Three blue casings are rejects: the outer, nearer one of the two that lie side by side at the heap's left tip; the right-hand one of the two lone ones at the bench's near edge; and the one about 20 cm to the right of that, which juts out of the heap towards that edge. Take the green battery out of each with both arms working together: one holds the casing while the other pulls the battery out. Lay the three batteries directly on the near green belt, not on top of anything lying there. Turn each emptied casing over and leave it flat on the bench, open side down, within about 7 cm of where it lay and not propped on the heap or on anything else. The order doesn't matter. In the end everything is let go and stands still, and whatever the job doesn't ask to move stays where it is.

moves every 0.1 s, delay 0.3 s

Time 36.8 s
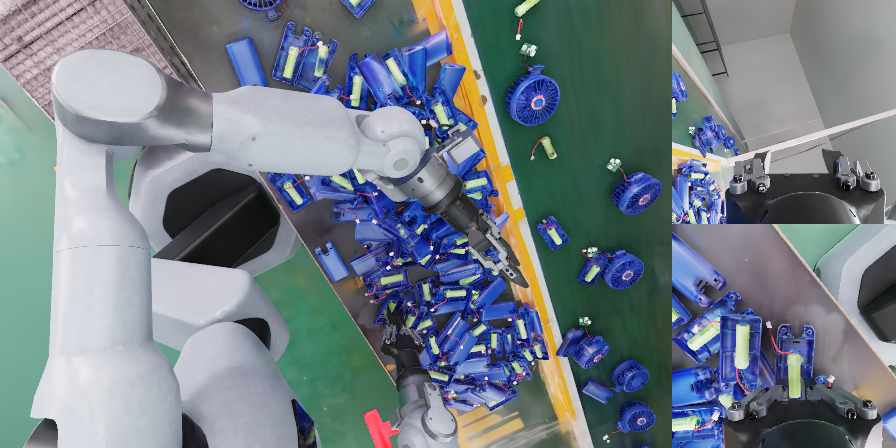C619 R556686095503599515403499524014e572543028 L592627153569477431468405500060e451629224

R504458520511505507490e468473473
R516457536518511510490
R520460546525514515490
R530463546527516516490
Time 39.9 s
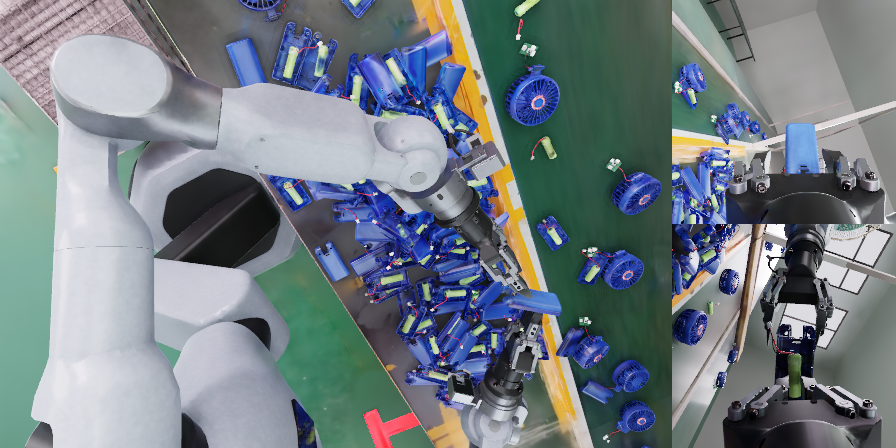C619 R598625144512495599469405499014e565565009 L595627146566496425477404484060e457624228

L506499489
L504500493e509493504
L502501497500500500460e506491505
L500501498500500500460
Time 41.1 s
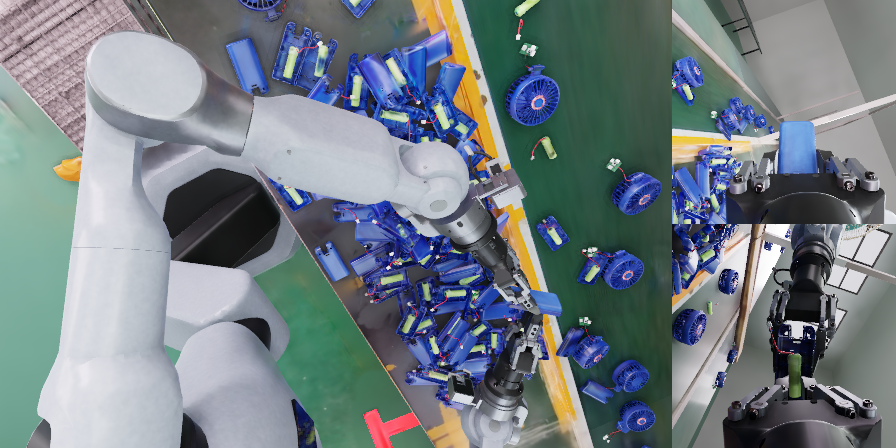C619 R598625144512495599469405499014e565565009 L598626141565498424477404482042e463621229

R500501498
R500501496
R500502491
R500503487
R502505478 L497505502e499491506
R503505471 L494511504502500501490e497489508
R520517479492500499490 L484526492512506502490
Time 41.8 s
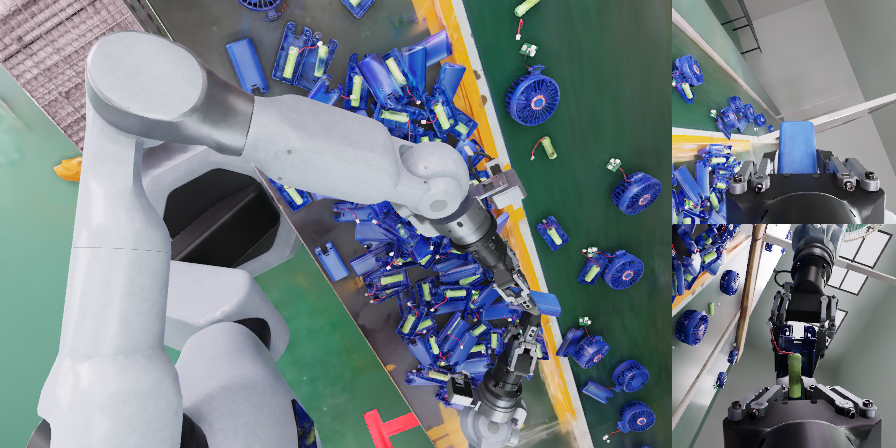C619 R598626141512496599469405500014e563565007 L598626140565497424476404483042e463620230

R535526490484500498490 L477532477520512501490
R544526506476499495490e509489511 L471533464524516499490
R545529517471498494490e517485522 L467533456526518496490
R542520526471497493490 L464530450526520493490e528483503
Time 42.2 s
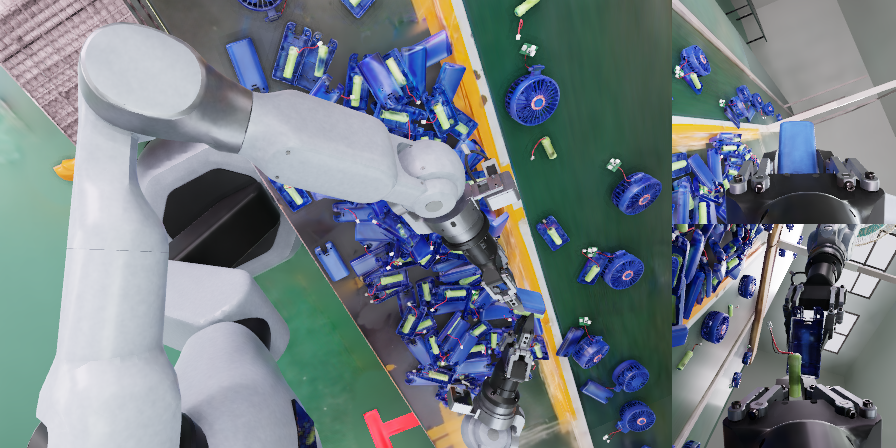C619 R605634133511507599468406511014e562563006 L592634136558510419475408471042e465617232

R539520528470498493490 L464528450525520490490e532482502
R534520531470498493490 L463529451525520487490
R531520532470497493490 L461528450524520485490
R528523532470498493490e523485573 L462527451524519483490
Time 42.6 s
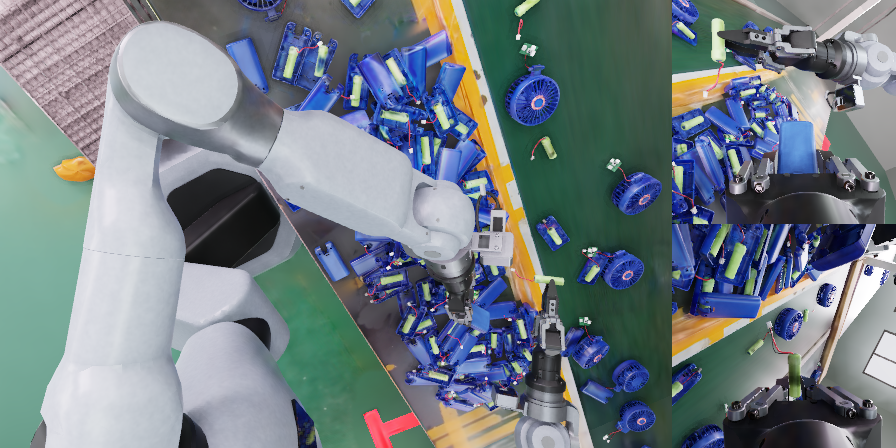C619 R621648141511551585461423551014e570556020 L578648117538537415455427448042e475612232

R529524533470498492490e519493580 L463527452524518481490e541488487
R523530535470498493490 L462531454523517480490e544489482
R523533535470499493490 L462536457524516479490
R518537529478499494490 L467541465518512484490
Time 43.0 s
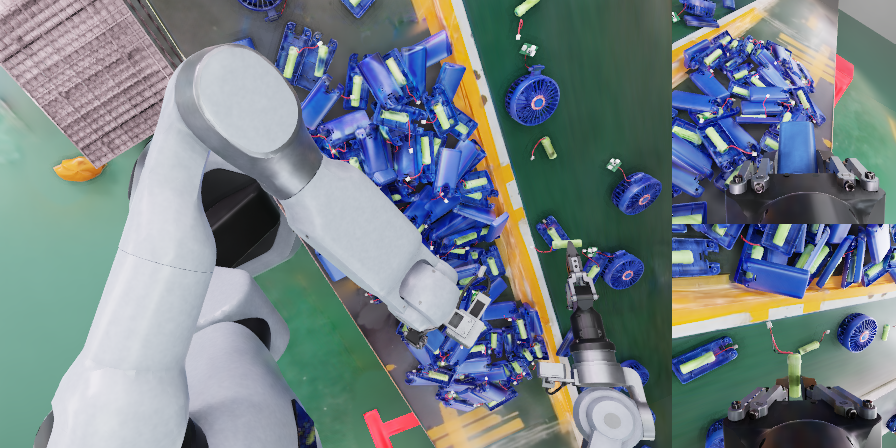C619 R633659153515583554453458578014e580549051 L563660097528559425426463443042e489610227

R516540523485500495490 L472542471511508489490
R511539509492501498490e501539531 L484544486505503496490e516504484
R506533507e503535510 L491540493e514497490
R504524501 L502532505
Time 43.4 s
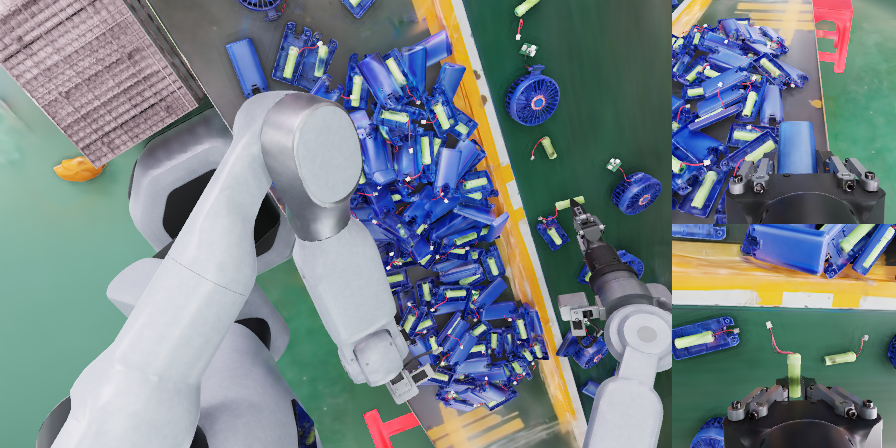C619 R640677165522595522449492586014e582556083 L550677081533570436412499453042e503611218

R500518502 L501525504
R500510503 L501515502e508495496
R500506501 L500510501e511490496
R499504500500500500514e501508497 L503505503502499499514
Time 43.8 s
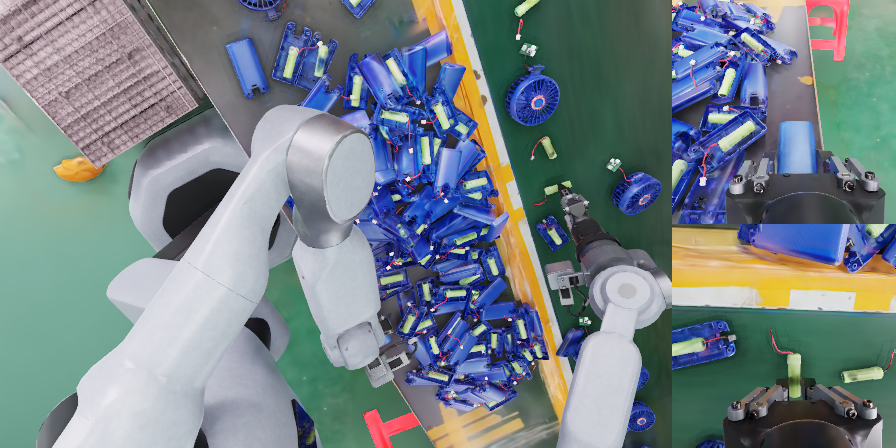C619 R641686166523595521450493586014e582565088 L550688081533570437412499453042e506611215

R498504500500500501513e501507496 L502504503501499499514
R497503500500500501511 L501502501500500500512
L501502502
L502502502
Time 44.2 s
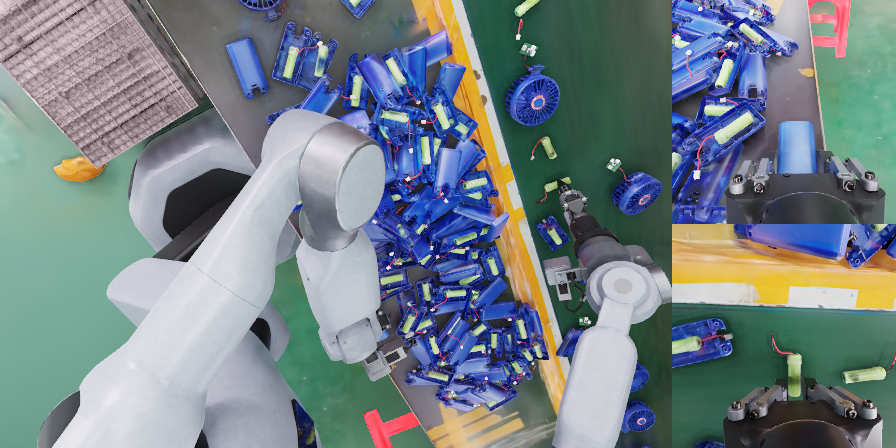C619 R641687166522595520450493586024e582567088 L549690081533570437412499453053e508610214

L502501502
L501501502
hold
hold
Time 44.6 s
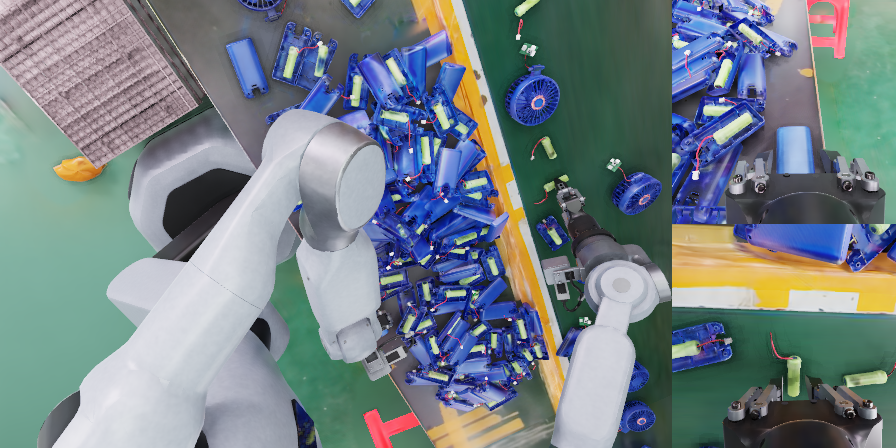C619 R641687166523595521450493586026e582568088 L549690081533571437412499453055e508610214

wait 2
R499497500 L500496501
R499493500 L500492501
R500484499 L500481501
R501477497 L499473502e508479505
R499468497 L497463506e507470510
R497463495e502482481 L493459510
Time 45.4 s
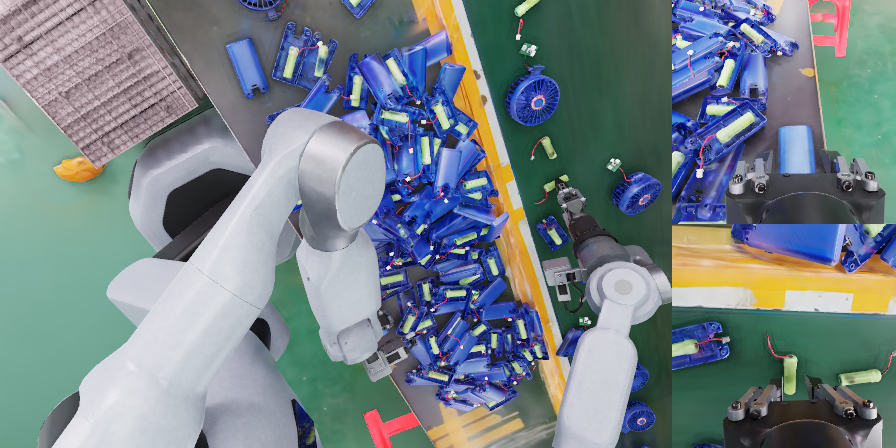C619 R640684166522595521450493586026e583565086 L549687082532571438412499453055e508607215

R495462495500500500540e502482479 L491461514500501499535
R494465496501500501540 L491463515500501499535
R493472496500500500540 L491470513499500499524e498464514
R496478494500500499533 L492476511499500499508e501463510
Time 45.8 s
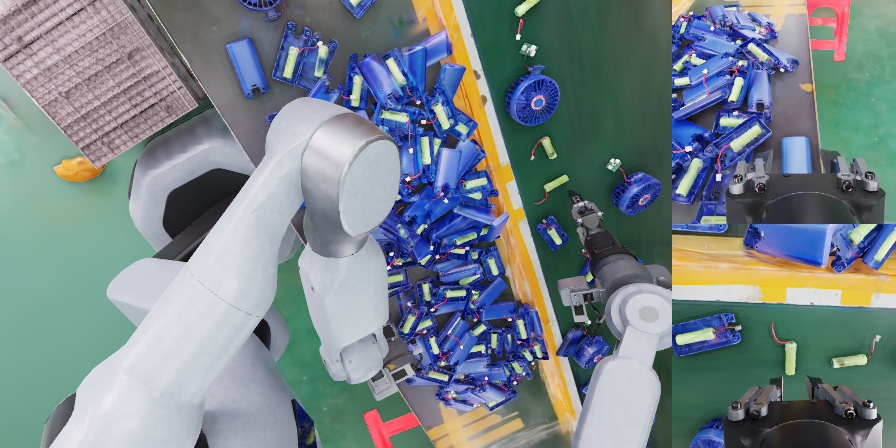C619 R639670164523595521450493586038e583558081 L547673087533571438412499453065e509597220

R496487496500500500521 L494487510
R499492497500500500510 L496492505
R499497498 L497496501e503487500
R500499498 L498498500e504489499
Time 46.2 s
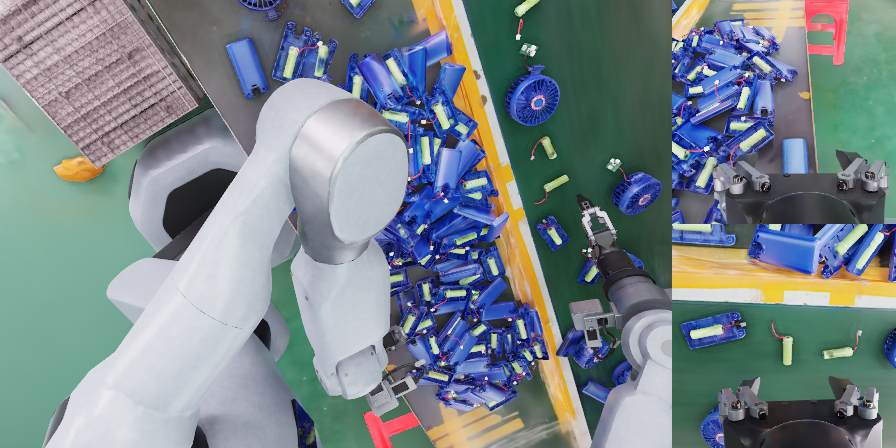C619 R637660163522595521450493586087e582552077 L545664092533571438412500452089e507586225

L498499499
L498499498
L498499498
L498499498
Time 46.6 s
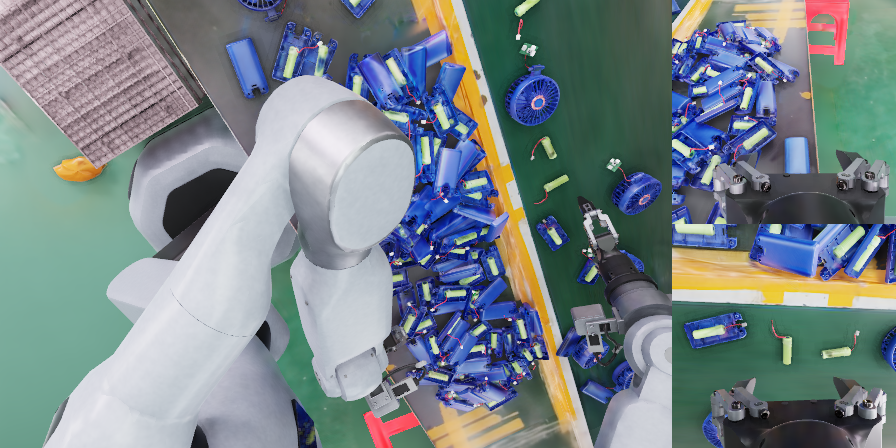C619 R636660163522595521449492586089e582551076 L544663093533571438412500452089e507583226

L499499498
L499500499
hold
hold
hold
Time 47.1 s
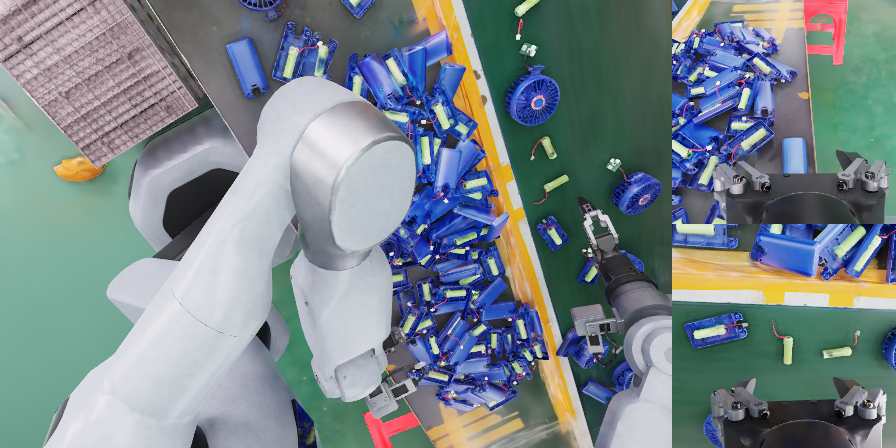C619 R637660163522595521449493586089e582551076 L544663092533571438412499453089e507583226

hold
hold
hold
hold
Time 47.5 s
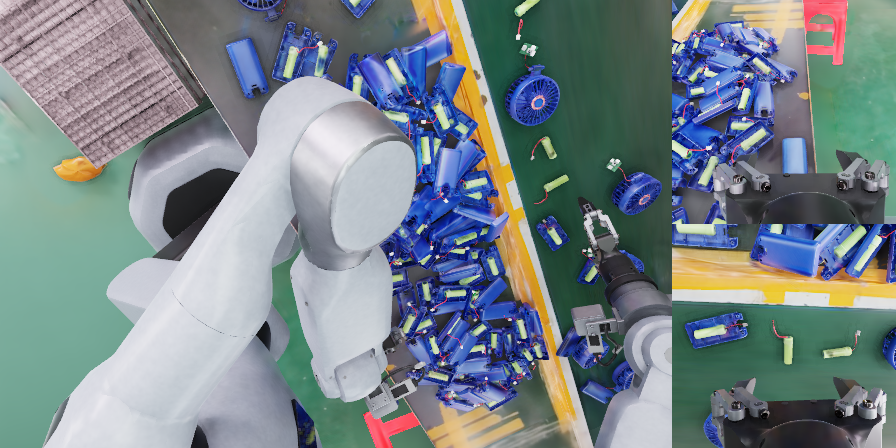C619 R637660163522595521450493586089e582551076 L544663092533571438412499453089e507583226

hold
hold
hold
hold
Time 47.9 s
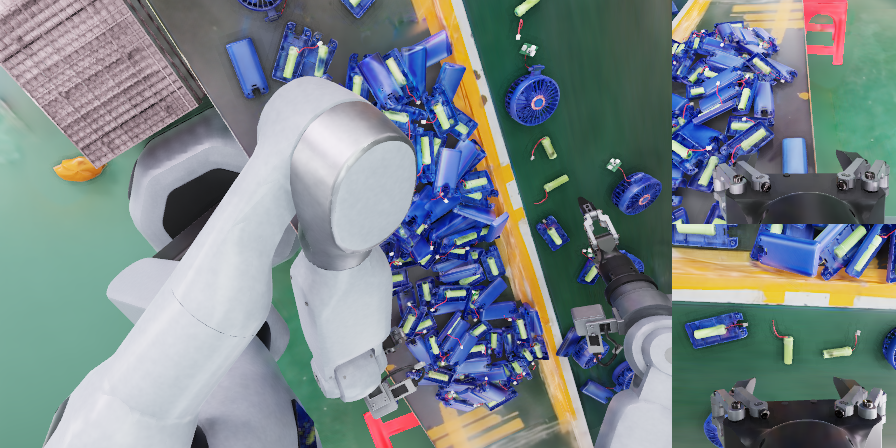C619 R637660163522595521450493586089e582551076 L544663092533571438412499453089e507583226

hold
hold
hold
hold
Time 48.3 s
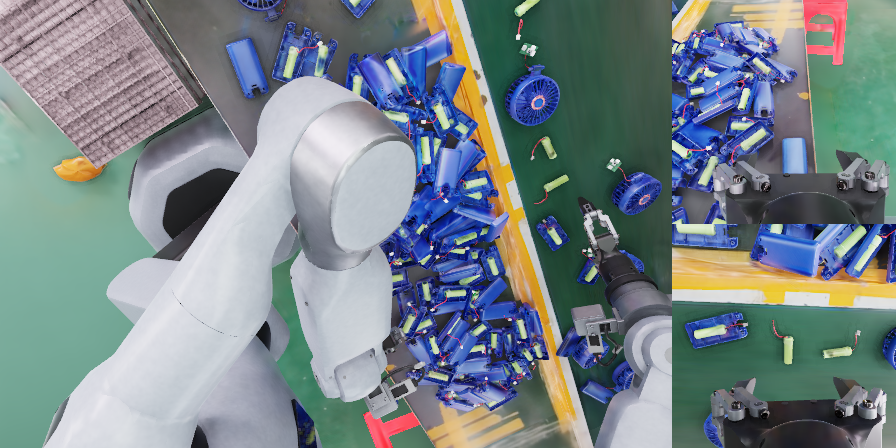C619 R637660163522595521450493586089e582551076 L544663092533571438412499453089e507583226

done
